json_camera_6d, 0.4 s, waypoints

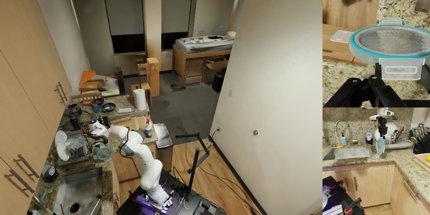R -596 396 1572, 1 79 61, -90 28 -34, 54. Camera 1614, 0 -81 -59
{"arm": {"position": [-0.596, 0.396, 1.572], "rotation": [0.443, 0.547, -0.710, -0.896, 0.280, -0.344], "gripper": 0.054}}

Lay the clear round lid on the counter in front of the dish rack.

{"arm": {"position": [-0.636, 0.355, 1.678], "rotation": [0.276, 0.591, -0.758, -0.961, 0.167, -0.219], "gripper": 0.014}}
